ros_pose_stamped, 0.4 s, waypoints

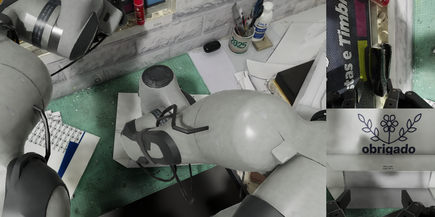R 346 -145 115, -1 0 -100, -44 -90 1, 88. L 682 -67 319, 50 -3 -87, -86 5 -50, 44. Camera 19 -14 1019, 41 -18 -89, -41 -91 0
right_pose: {position: {x: 0.3459, y: -0.1446, z: 0.1154}, orientation: {x: 0.975, y: -0.224, z: -0.003, w: 0.003}}
right_gripper: {position: 0.0879}
left_pose: {position: {x: 0.6818, y: -0.0673, z: 0.3188}, orientation: {x: -0.661, y: 0.704, z: -0.189, w: 0.177}}
left_gripper: {position: 0.0444}

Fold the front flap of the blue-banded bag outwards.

right_pose: {position: {x: 0.3424, y: -0.1462, z: 0.0434}, orientation: {x: 0.976, y: -0.216, z: -0.002, w: 0.001}}
left_pose: {position: {x: 0.6891, y: -0.0657, z: 0.2847}, orientation: {x: -0.654, y: 0.711, z: -0.188, w: 0.175}}
left_gripper: {position: 0.0452}
